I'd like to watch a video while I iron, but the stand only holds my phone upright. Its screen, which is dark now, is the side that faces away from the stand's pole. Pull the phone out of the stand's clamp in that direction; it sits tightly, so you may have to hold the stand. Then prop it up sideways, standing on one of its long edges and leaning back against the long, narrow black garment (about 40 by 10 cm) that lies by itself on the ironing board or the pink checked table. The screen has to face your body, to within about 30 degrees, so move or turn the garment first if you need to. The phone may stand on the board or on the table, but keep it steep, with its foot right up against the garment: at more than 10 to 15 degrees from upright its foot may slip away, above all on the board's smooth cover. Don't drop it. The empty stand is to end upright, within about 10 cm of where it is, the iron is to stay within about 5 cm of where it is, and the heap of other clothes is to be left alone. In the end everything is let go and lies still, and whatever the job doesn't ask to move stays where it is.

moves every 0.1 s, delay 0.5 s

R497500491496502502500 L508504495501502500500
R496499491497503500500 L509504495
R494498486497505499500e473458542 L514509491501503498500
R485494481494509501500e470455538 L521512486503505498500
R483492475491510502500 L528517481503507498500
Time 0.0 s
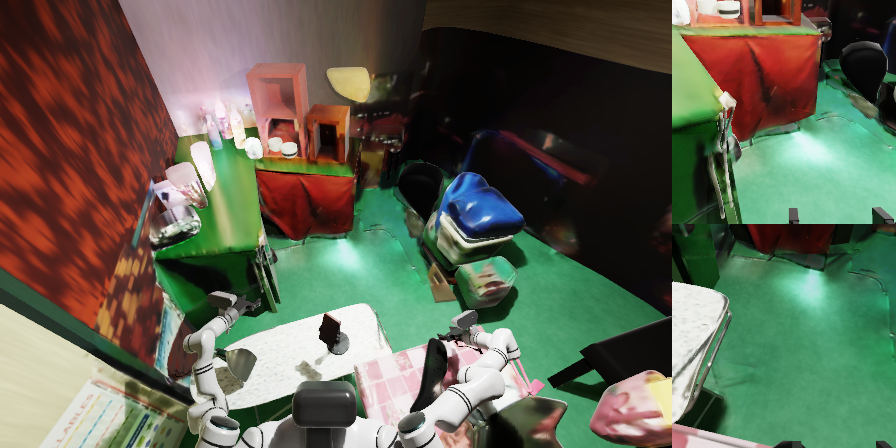C545 R616795380476583550588498547065e594710310 L406763402521558578597499475065e403746297

R488493478493509501500 L525516483503506498500
R488495476493509501500 L525514483503506498500
R487496472491510501500 L527515482503506497500e506508472
R488496475492508501500 L525514483503506497500e501505472
R488495476492508501500 L521515482503505498494
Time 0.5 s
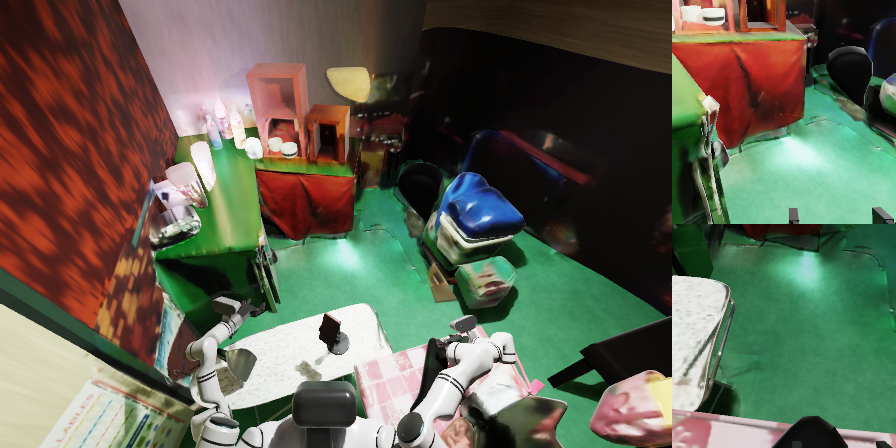C545 R612796370479587544593504538065e586698321 L413767398527555579595499468065e406749291

R488496472491510501500 L524515482503506498494
R488497475492508501500 L526514483503506498500
R487497474492508501500 L524514484503505497500e500501475
R486497471491510502500 L527515482503506497500e497499473
R487498473492508502500 L520516482502505499500
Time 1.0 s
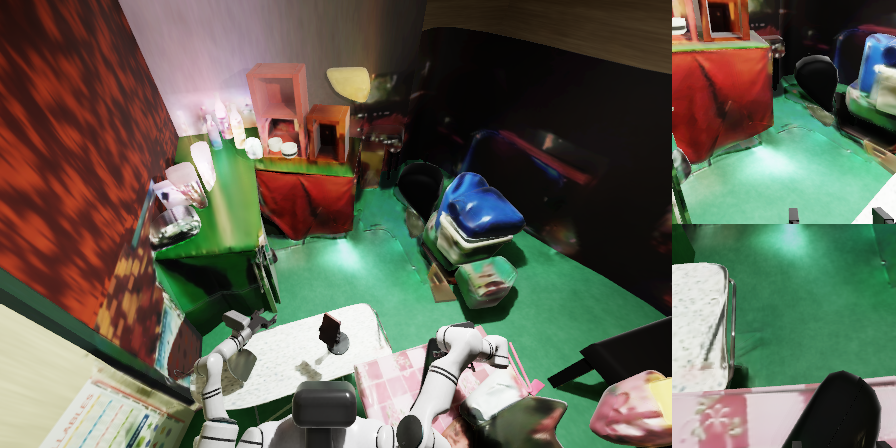C545 R606794357483593534597510521065e578687327 L426774389538549578590499457064e411754279

R488498474492508501500 L520514484502505498500
R487497470491510501500 L526515482503506497500e501498482
R487497473492508501500 L524514483503505497500e497497482
R487498473492508501500 L520515483502505498495
R486498471491509501500 L523515483503506498495
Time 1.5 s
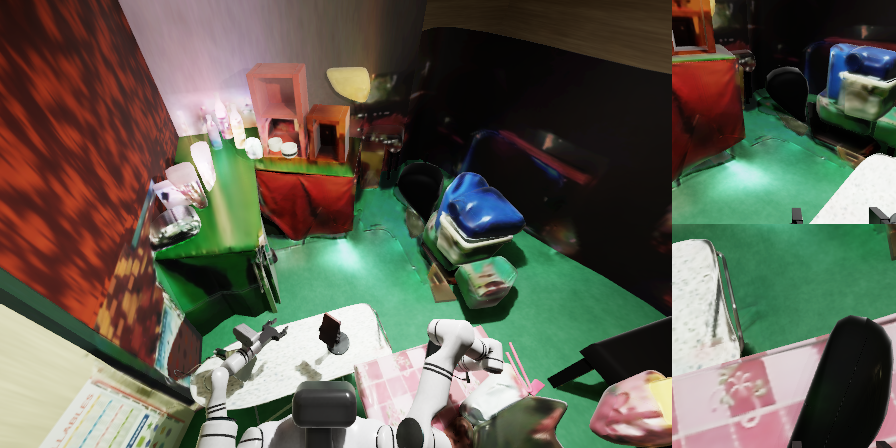C545 R600793342485596522599515502065e571681330 L439780381548543576585500447059e414755268

R487498473491508502500 L525513484502505498500
R488498473491508502500 L525513483502505497500e497497489
R486497469491510501500 L527514482504506498500e493497491
R487497472492508501500 L519516483502505498500
R487498472491508502500 L520513488501504498500
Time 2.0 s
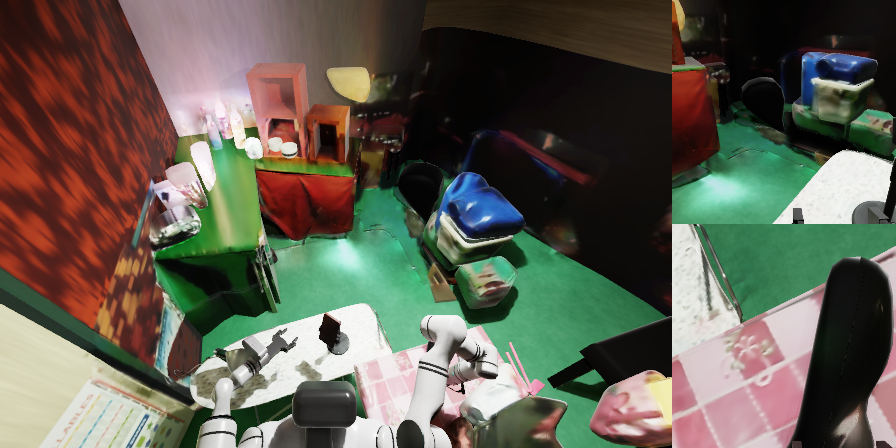C545 R593792328485598510597516483065e566678331 L450787372557537573578501438057e415755261

R486498469490510502500 L525512489502505498500
R487498473492508501500 L523510491502505498500e497500502
R489502476493507501500 L524511499501504498500e495501508
R489506476493507501500 L526513504502503499500
R490507478494506501500 L526510505502503499500
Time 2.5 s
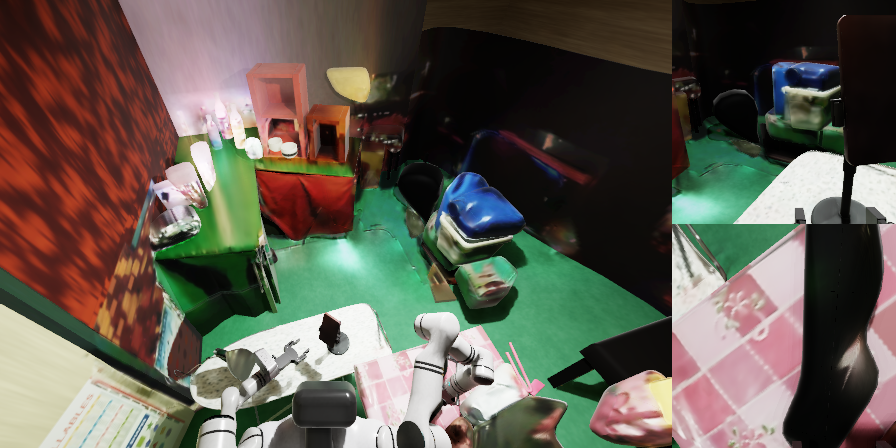C545 R587791314483599497593515465065e562678332 L463794364565532569572503430055e417754257

R492512487497503501500 L522505508e499502514
R495517493 L516503511e493501514
R496516494499501500500 L511504510
R497513495 L508503509
R497511496 L509502507
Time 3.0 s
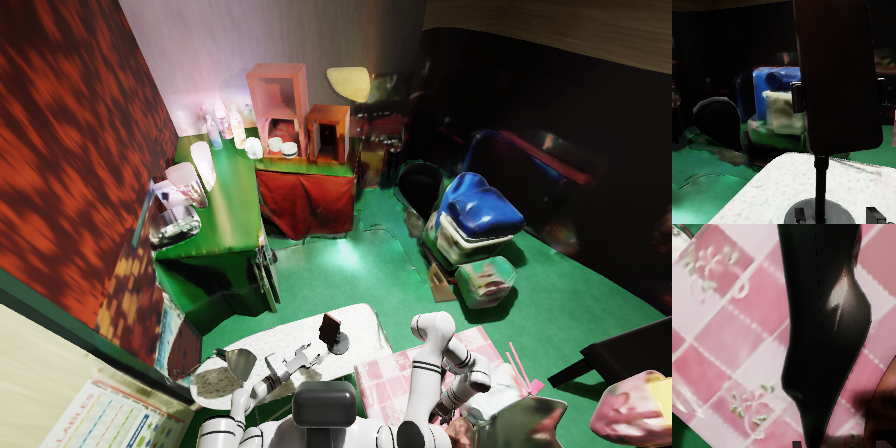C545 R581791301480597487586511451065e561681333 L475801362571529565566505425055e418755260

R498509497 L507501506e492499509
R499507497 L505501505e488498508
R499506498 L502502503
R499505498499501500500 L502502503
R498505498 L504502503
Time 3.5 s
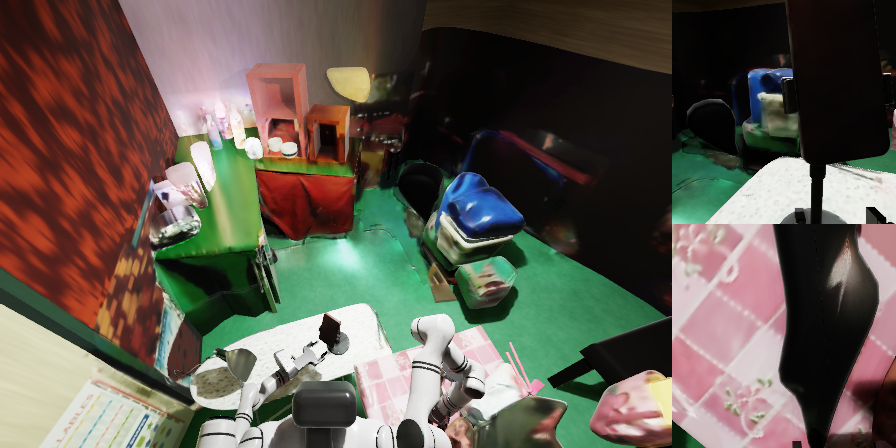C545 R578798298479597485585511448065e562686334 L481803366572528564566504425055e418756266

R498505498 L505501503
R499504499 L504500503e492498506
R500502499 L503500502e492498505
hold
hold
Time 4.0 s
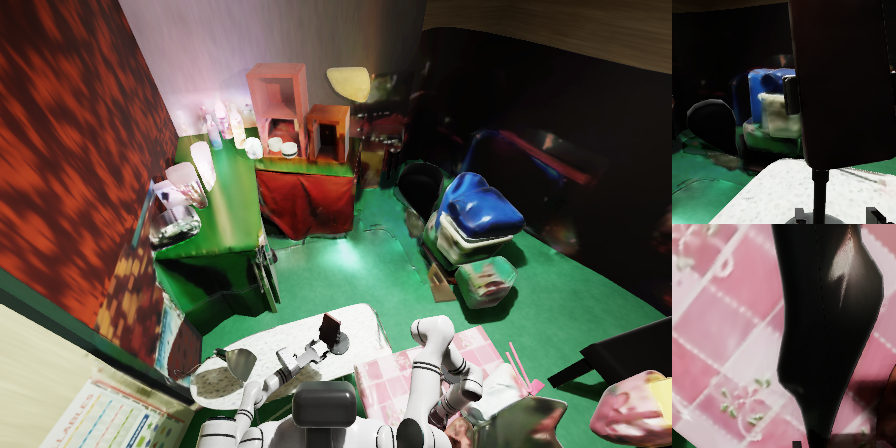C545 R577801297479597485585510448065e562689334 L483803368571528564566504425055e416756269

hold
hold
R498510499
R496519497
R494528495
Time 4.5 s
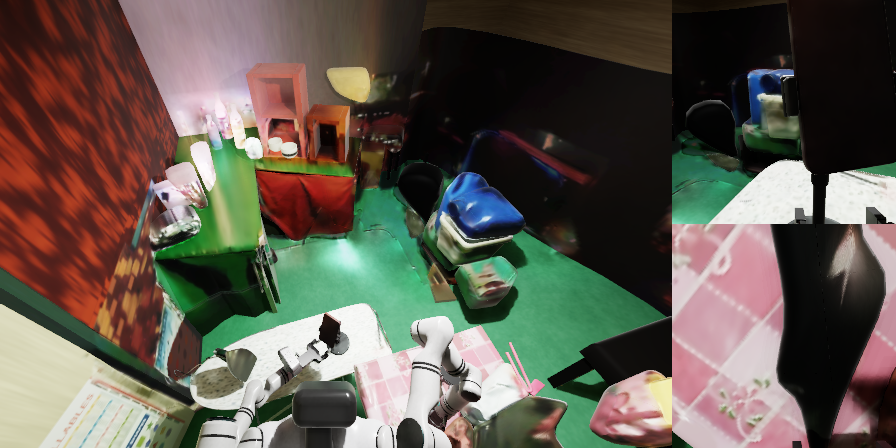C545 R577802296479596485584510447065e562691334 L485804369572527564566504425055e415755271

R494533494
R495524495
R496520494
R496522495
R495520495
R497516496
R498508498500499500460
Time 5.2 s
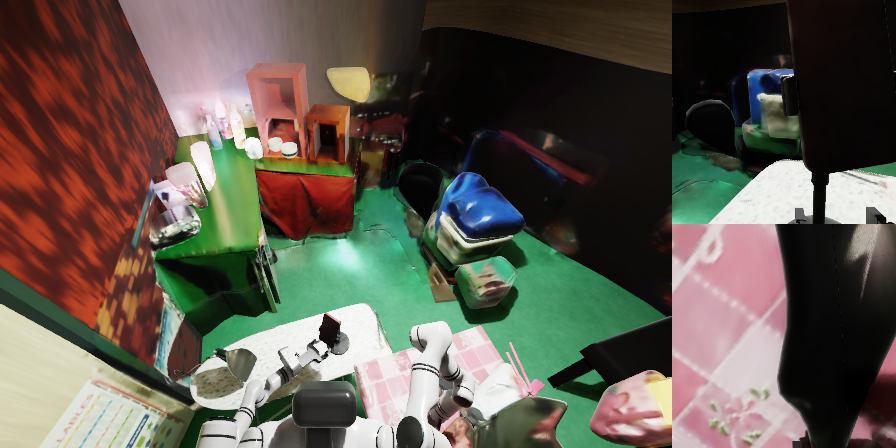C545 R575814295478596485584511447065e563699334 L485804369572527564566504425055e415755271

R499503498500499500460
R500500499500500500460
R500500500500500500464
R500500500500500500476
R500500500500500500480
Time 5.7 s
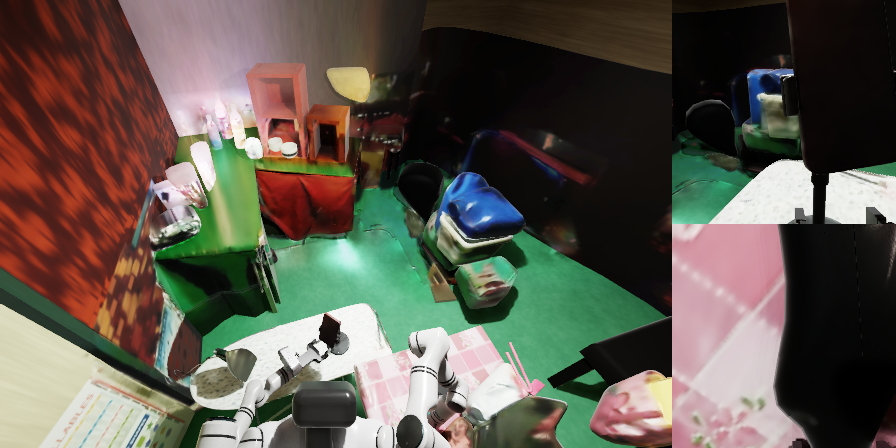C545 R573823294479596485585510448059e563706333 L485804369572528564566504425055e415755271

R500500500500500500480
R500500500500500500480
R502500502500496500490
R503500503500492500490
R505500507501486499490
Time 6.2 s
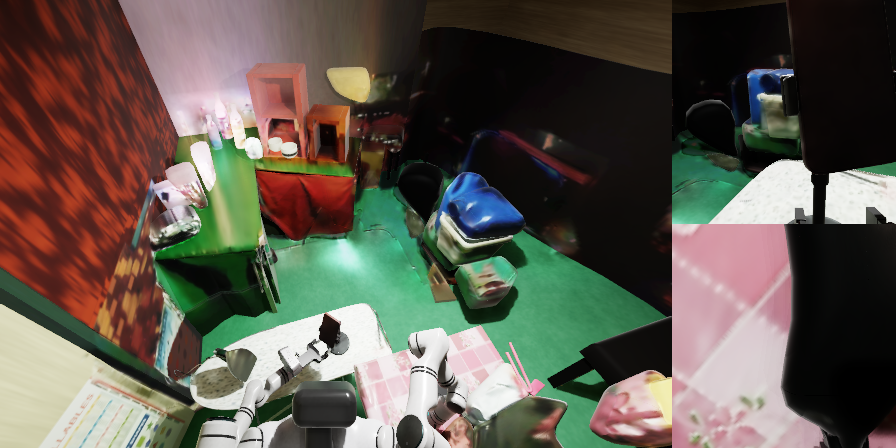C545 R573823293479597485585510448020e563707333 L485804369572528564566504425055e415755271

R505500509502483499490
R506500510502482499490
R506500510501482499490
R506500510501482499490
R506500510502481499490
R506499510502482499490
R506500510502483499490
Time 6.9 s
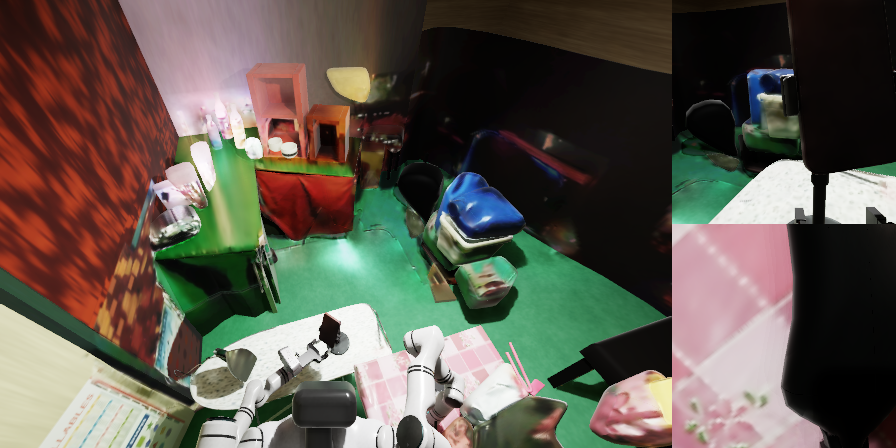C545 R575823295483597482593510466020e559706334 L485804369572528564566504425055e415755271

R506500510502482498490
R506500511502482498490
R506500512502483499483
R507500510501483499483
R507500510502483499483
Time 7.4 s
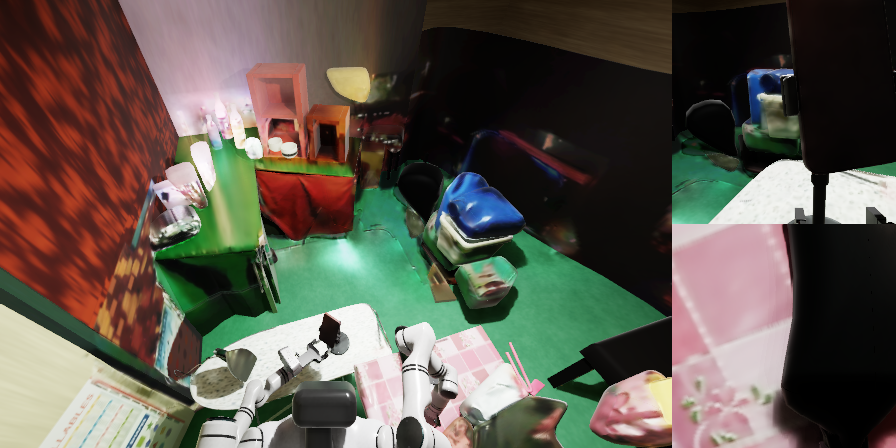C545 R578823299491598480600509498020e553706335 L485804369572528564566504425055e415755271

R506500510502482499490
R504500506501490499490
R503500505501491499490
R504499506501489499490
R504499506501490499490
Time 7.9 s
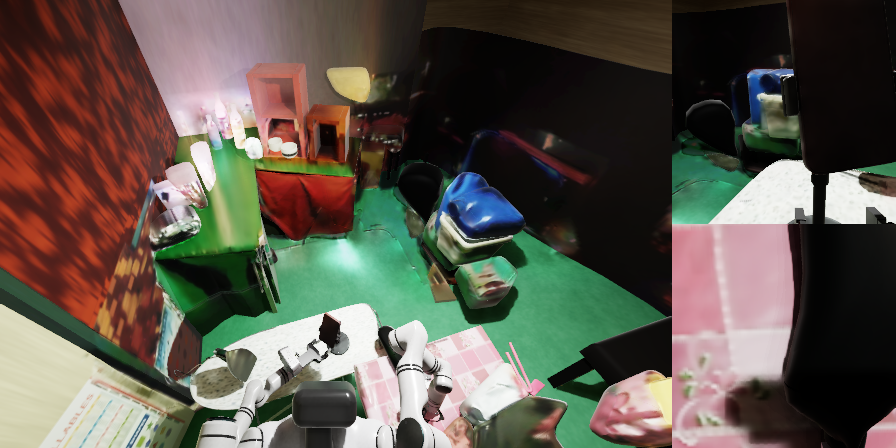C545 R582823304499598481595506529018e548706335 L485804369572528564566504425055e415755271

R502500504501494499490
R502500504501495499490
R503500505500493499490
R503499505501491499490
R503499505501490500490
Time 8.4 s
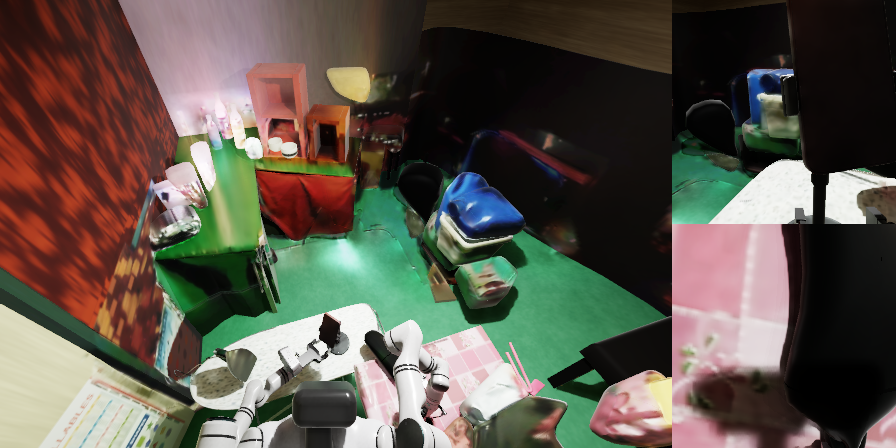C545 R584823307504599484587504549018e545706335 L485804369572528564566504425055e415755271

R502500503500495500490
R501500502
hold
hold
hold
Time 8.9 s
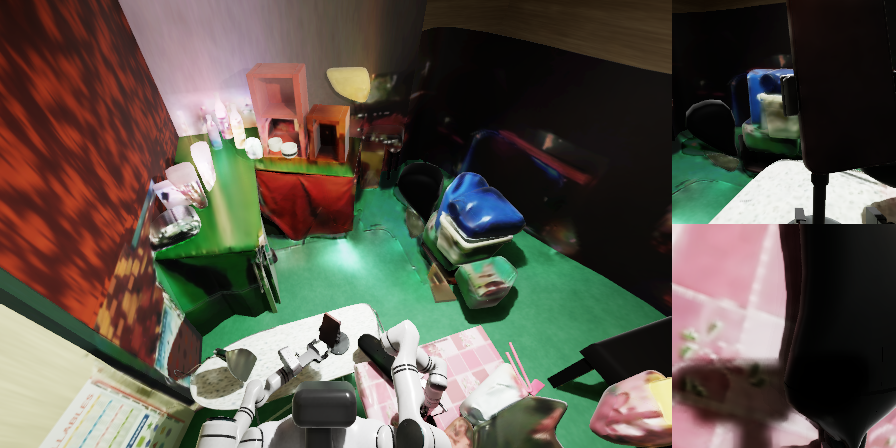C545 R585823308508599486580502560018e543707335 L485804369572528564566504425055e415755271

R500500501500500500525
R500500501500500500525
R500500501500500500522
R500500500500500500506
hold
hold
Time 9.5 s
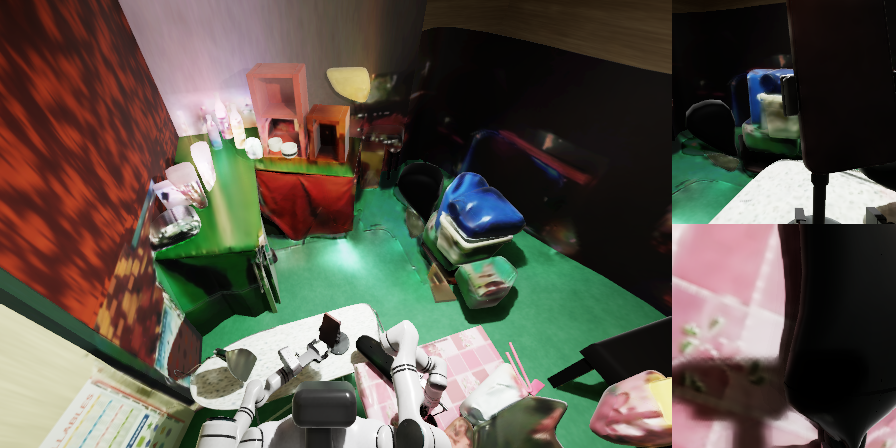C545 R586823309508599486578502562018e542707335 L485804369572528564566504425055e415755271

hold
R499487502 L502501502500500500495
R498475504 L504502504500500500495
R494468509502500502500 L506502505500500499495
R490466511504500504500 L507502506
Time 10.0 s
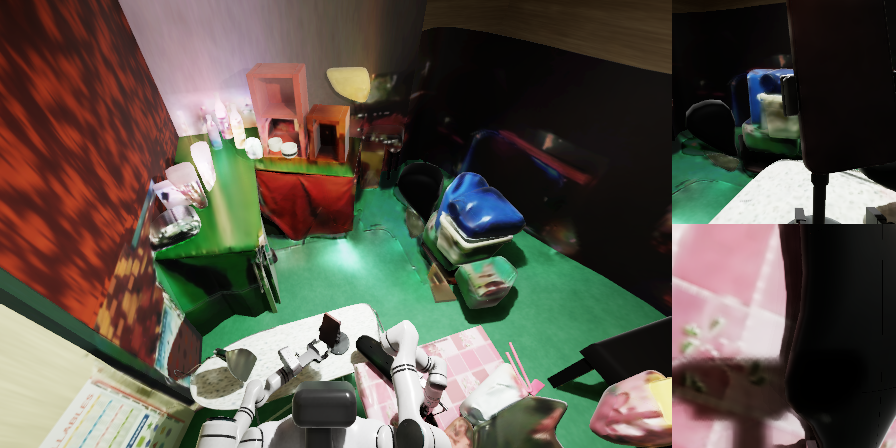C545 R586823309508599486578502562041e542706335 L485804369572528564566504425055e415755271

R488466511505501505500 L508501506e499499510
R492478508503501504500 L507499504e495499508
R489484509504500506500 L505502505
R485483511506500508500 L506505508
R480481514508501511500 L511504510
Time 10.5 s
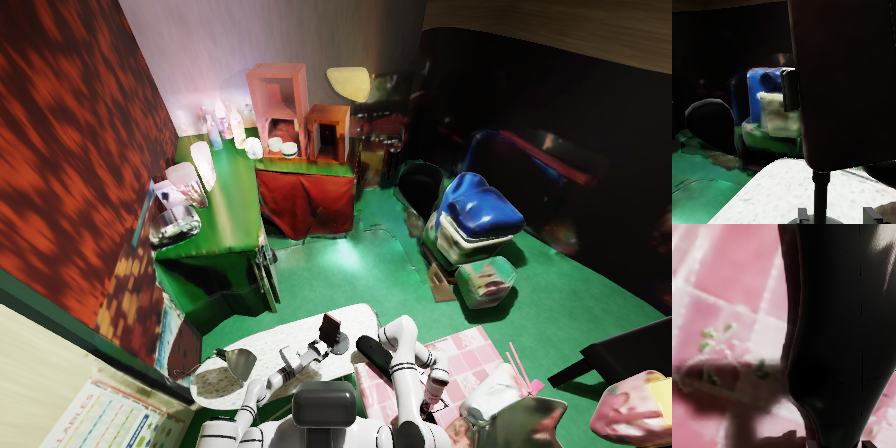C545 R584813311507599487578503563041e541699336 L486805370572528564566504425050e416756273

R478481515509501513500 L513502509
R476482516510502514500 L513502509
R475482516510502515500 L513501509499500499500
R474482516510502515500 L513501509e504498514
R474482516511501515500 L512502510e505498515
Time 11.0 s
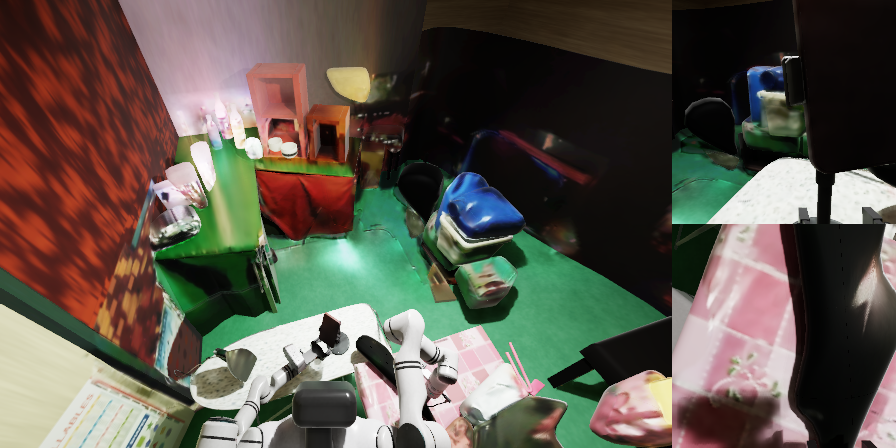C545 R578802315496600495577506563041e544688336 L489807373571528564566504425049e417756277

R474482516511501516500 L510503509
R474481516510502516500 L511501509
R475481517511502515500 L512500507
R474481517511501515500 L511500507
R475482516510501516500 L509500506
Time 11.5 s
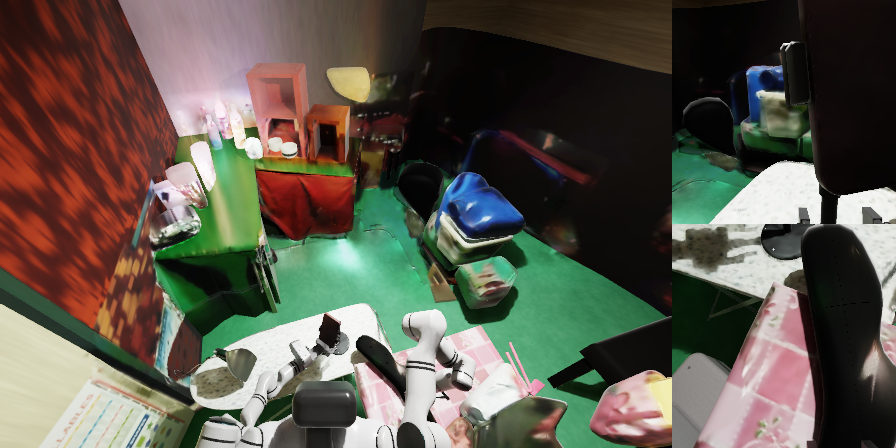C545 R565793324471595513575514565041e556680334 L494809377572528564566503425049e421756283

R475482516510501516500 L509500505
R476482515510501515500 L508500504
R476482515511501515500 L507500503
R476482515511501515500 L504499502500500499460
R476482515510501515500 L503498500500500499460
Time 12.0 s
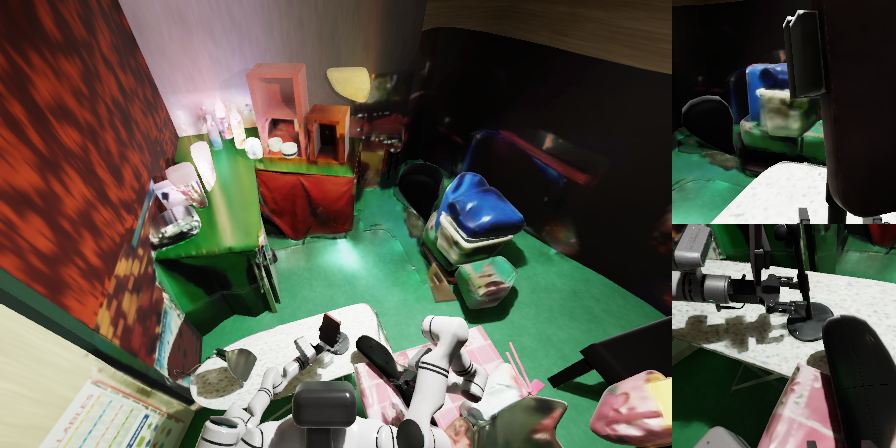C545 R551784333447579530571521567041e568680331 L498811381571528564566503425049e426755289

R475482515510501515500 L502498499500500499463
R475482515510501515500 L502499500500500500483
R477485514509501514500 L501499500500500500486
R478486514508501513500 L501499500500500499486
R475488515508501512500 L501499500500500499486e495498504
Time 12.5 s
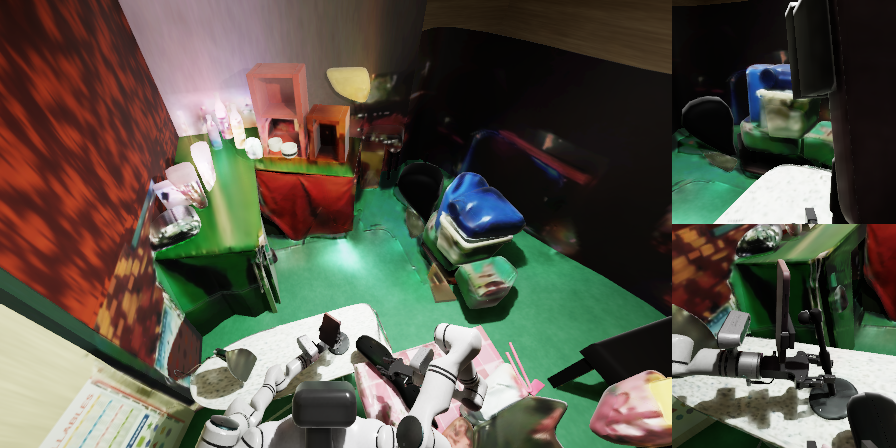C545 R538774341429555544565526572041e577686328 L500811383571528564566503425028e427754293

R474489516507500511500 Le494498504
R483494510504500507500
R486498509502501503500
R485501510
R484501510501500501500
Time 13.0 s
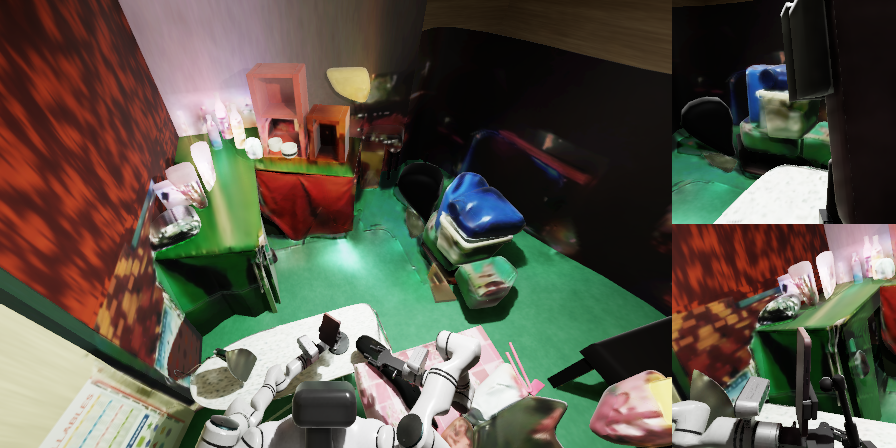C545 R526766349419528552559529576041e580696327 L501811383572528564566503425016e427754293

R487501508
R490501506
R492500505500500501500
R493500505
R494500504
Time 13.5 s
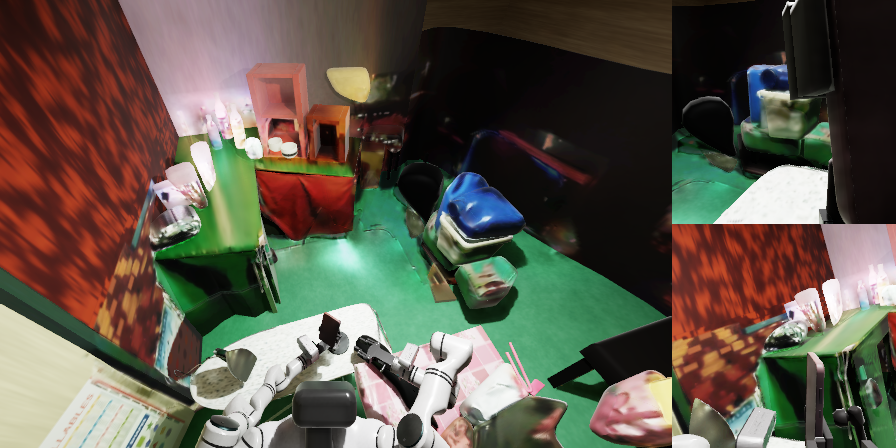C545 R517764355417518554556529577041e577701328 L500811383571528564566502425016e426753294

R495500504 Le495498504
R495500503501500501500 Le494498504
R495500503 L498500501
R496500503
R498500503
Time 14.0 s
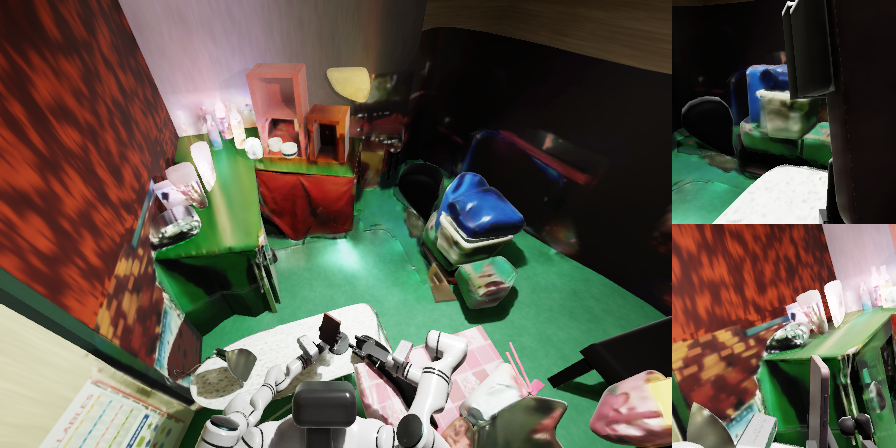C545 R512764358417517553556529578041e574701329 L501811383572528564566502425016e426753294

R499500502
hold
hold
hold
hold
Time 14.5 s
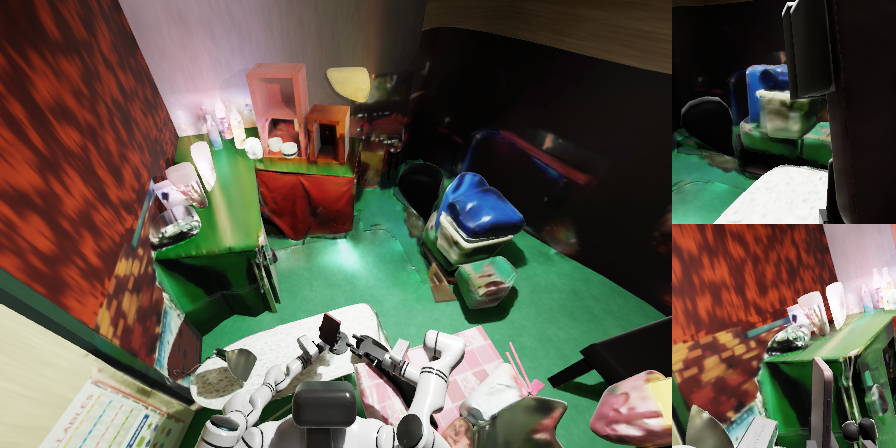C545 R510764359417516553556529578041e573702330 L500811383572528564566503425016e425753295

hold
hold
R493501504500500500495
R487502509500499500495
R479503514500498501491
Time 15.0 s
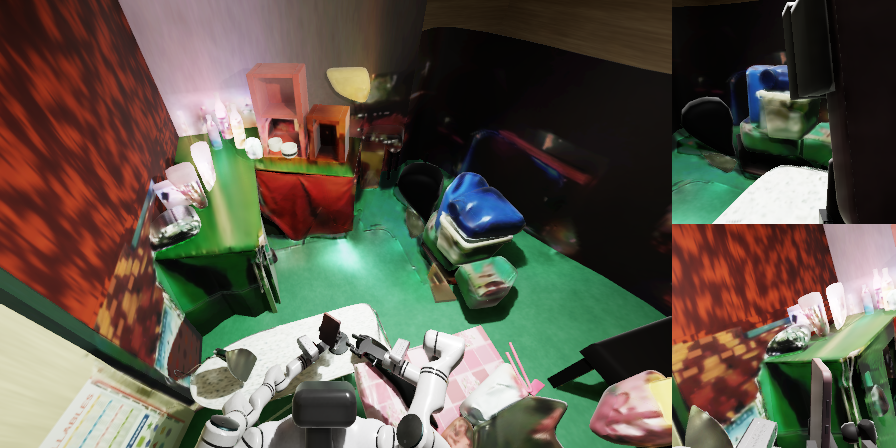C545 R510764359417516553556529578041e572702330 L500811383572528564566503425016e425753295

R474505517500497500493
R475505514500498500491
R478503512500499500494
R484503508
R488501506
R494501503500500500473
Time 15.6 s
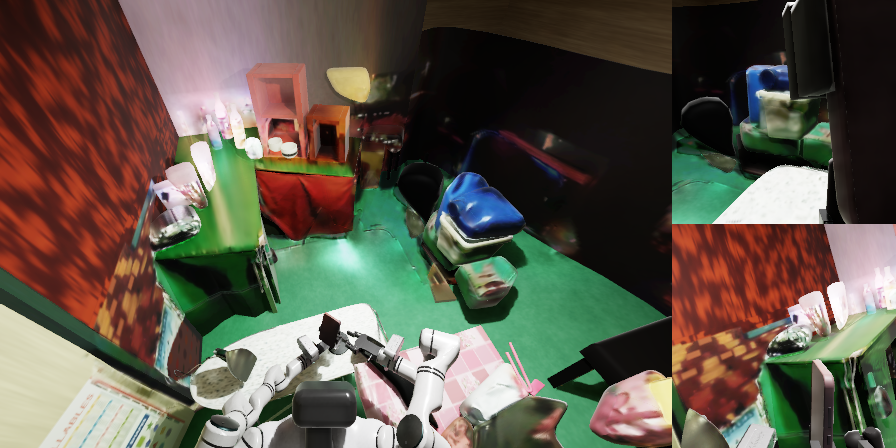C545 R504766364416515552555530578034e569702331 L500811383572528564566503425016e425753295

R497500501500500500473
R499500500500500500483
R500500500500500500490
R500500500500500500490
R500500500500500500490
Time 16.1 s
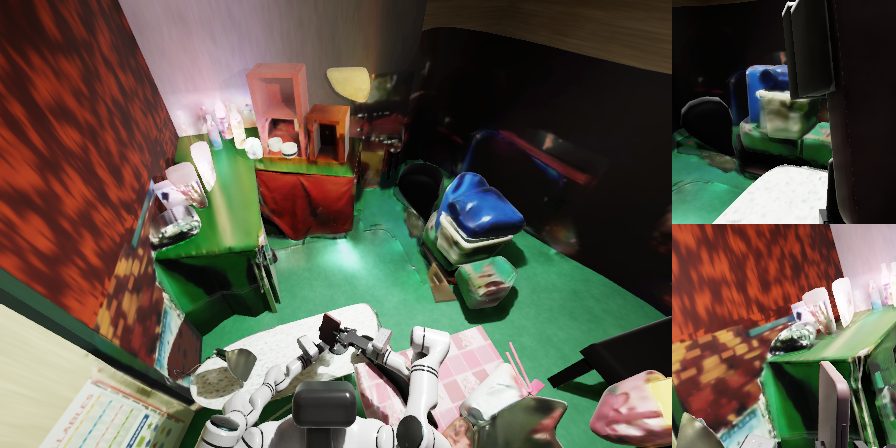C545 R496767369416515551554530579022e563703333 L500811383572528564566503425016e425753295

R497499495
R494497491
R495497492
R494496491
R493496491
R494496492
R495495494
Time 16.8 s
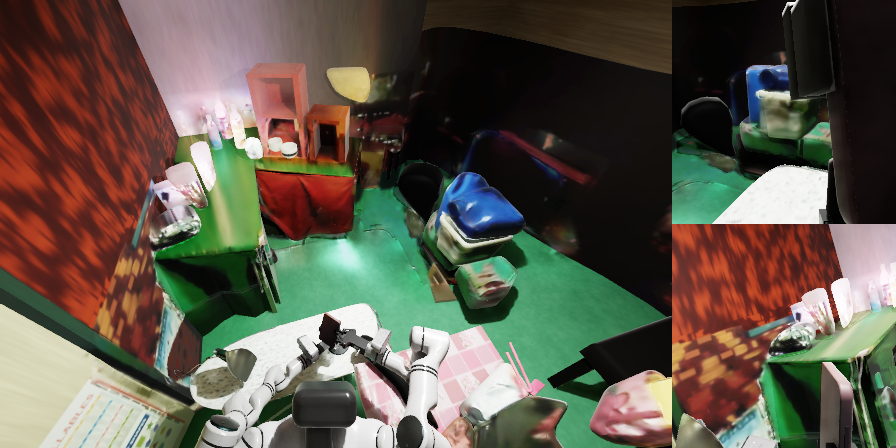C545 R495767368416516552554530579011e563703334 L501811383572528564566503425016e425753295

R496495496
R496495497
R496495497
R496495496
R497495497
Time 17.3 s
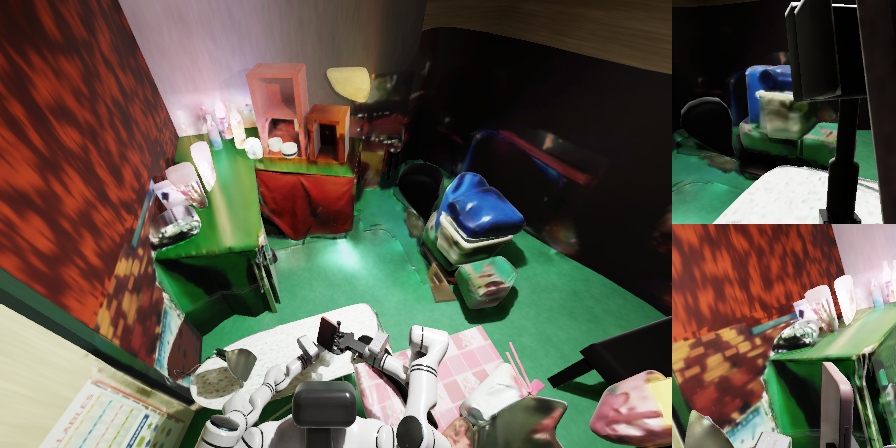C545 R493766364416516551554530579011e562702334 L500811383572528564566503425016e425753295

R498496499
R499496500
R499496500
R499496500
R499496501
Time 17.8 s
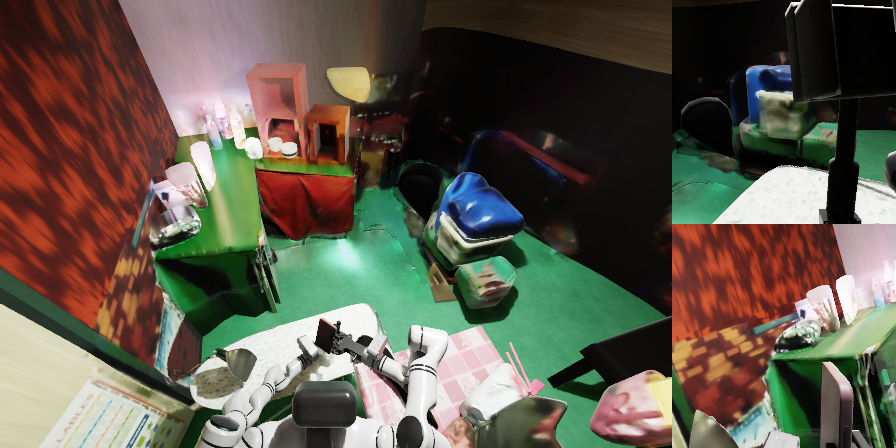C545 R492766362416516551554530579011e562702334 L500811383572528564566503425016e425753295

R499498500
hold
hold
hold
hold
R507498495498499497490 L500500500500500500536
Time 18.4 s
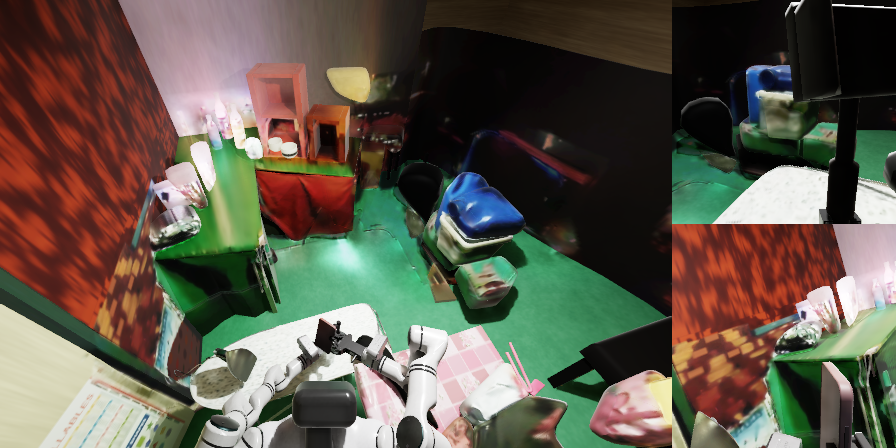C545 R491765362416516551554530579011e562701334 L500811383572528564566503425016e425753295

R514497490496499494490 L500500500500500500536
R523495485494498491490 L500500500501500501530
R528494481493498489490 L500500500501500501511
R519495489496499493490
R517498492495499492490 L488497490500500500505
R523503488492498488490 L477492481500500500505
R521501490493498489490 L473497482
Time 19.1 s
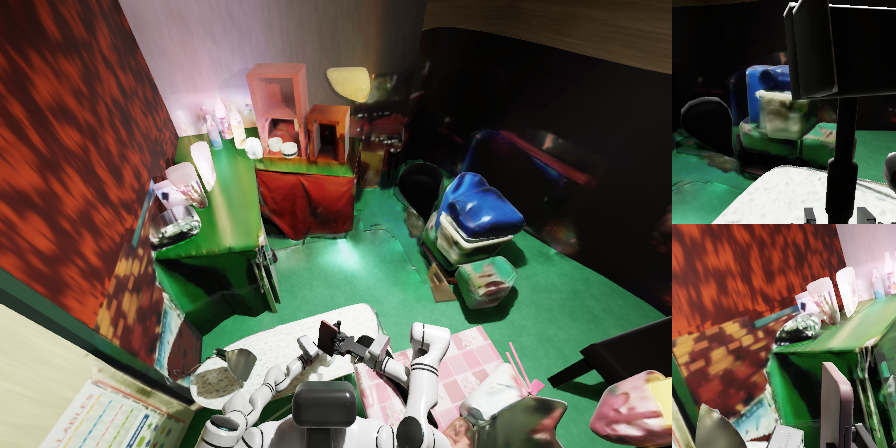C545 R495764359416522549554531578011e563696334 L501811383572528564566503425044e424753295

R515501494495498492490 L472498482499499502506
R513503495495498492490 L473494478500500501505
R511504497496499493490 L475496481
R510504498496499493490 L474497481499499501506
R511506497494499492490 L475492478500500501506
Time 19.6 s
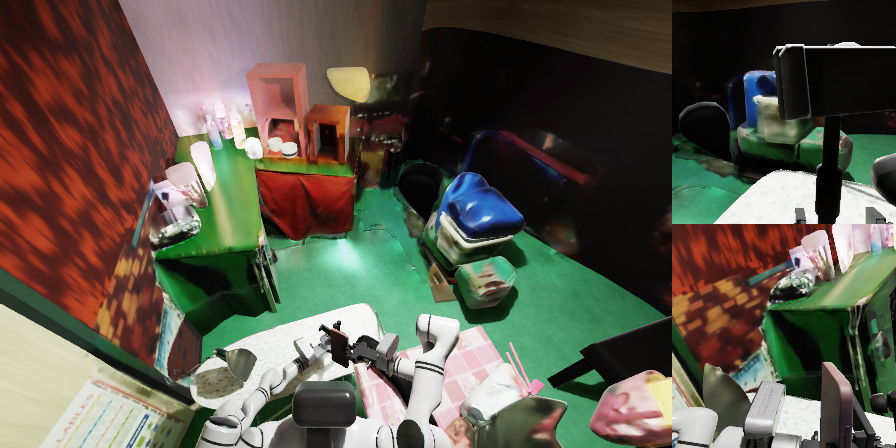C545 R506764351420542542557531576011e563681333 L497808378572526564566503425054e418753289

R510505498496499493490 L475496481
R510506498495498493490 L485501490
R514509497493498490490 L496501496
R515511498493497488490 L501500499
R514512498492497488490
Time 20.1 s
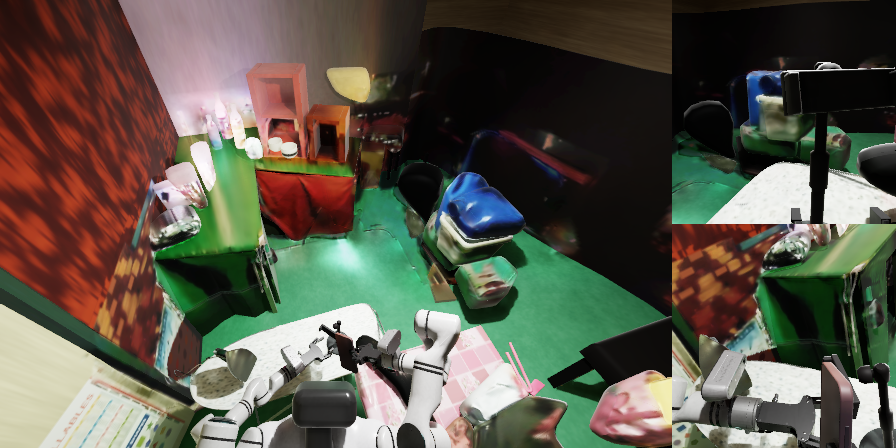C545 R511766349425556536559531575011e560671331 L486804369572526564566502425062e406752279

R515513498492497488490
R515513498492497487490
R515513497492497487490
R515513498493496487490
R516513498492497487490
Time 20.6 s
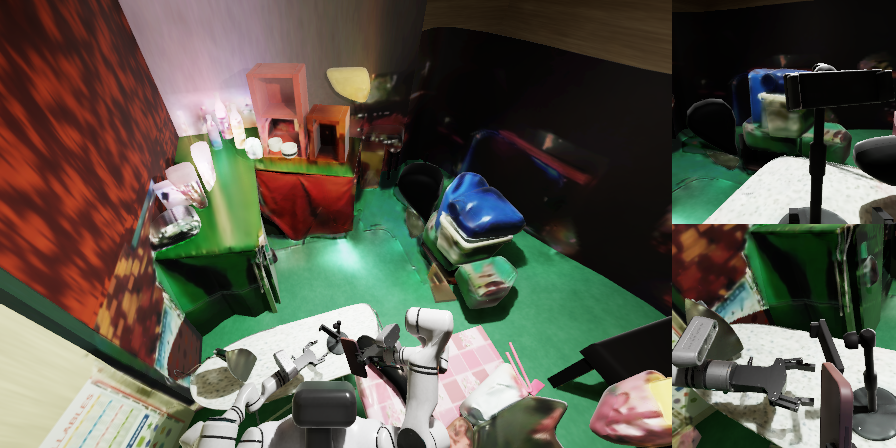C545 R517770347434570526561531573011e552664329 L481803366572527564566503425064e401750275

R516513498492497487490
R516513498492496487490
R516514498492497487490
R516513498492497487490
R517513497492497488490
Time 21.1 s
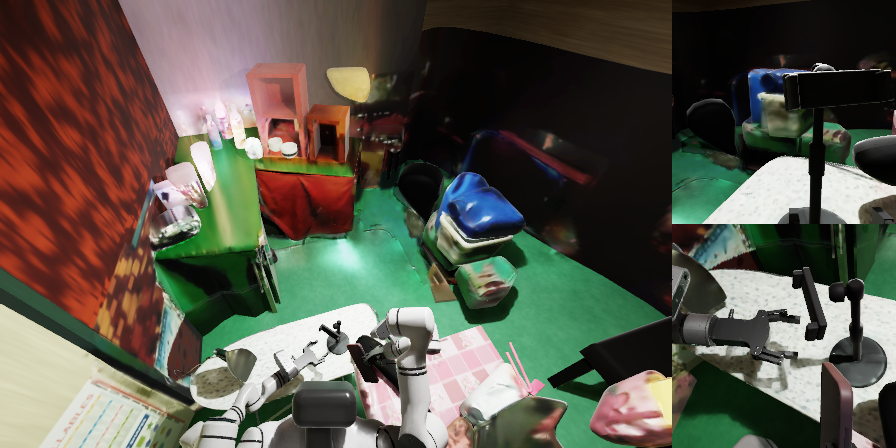C545 R524776346449585511564529571011e539662328 L481804365572528564566503425064e401750275

R511508499495497492490
R510507499496498493490
R511508499495499492490
R511508499495498492490
R507505499497499495490
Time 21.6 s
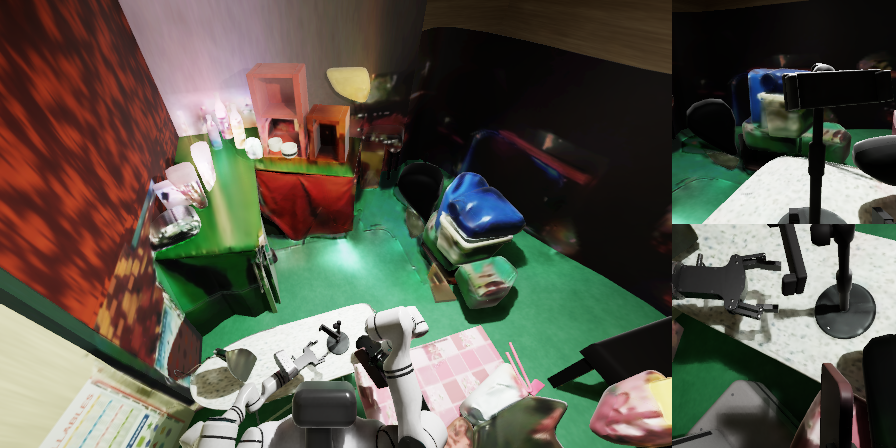C545 R531783344468595495567526569011e528667328 L481804365572528564566503425064e401750275

R507504500498499496490
R508504500498499496490
R508505500498500496490
R507504500498500496490
R507504500498499496490
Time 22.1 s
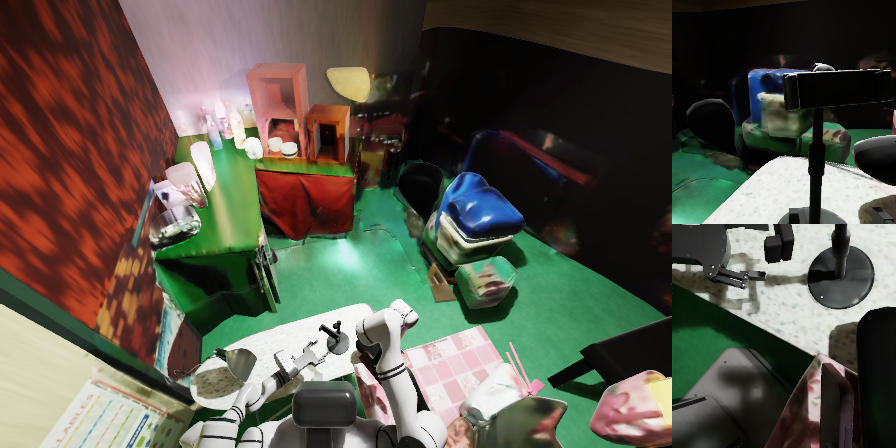C545 R535786343480597486568524569011e522672328 L481804365572528564566503425064e401750275

R507504500498499496490
R507504500498500496490
R505502501499500497490
R503501501
R503500501
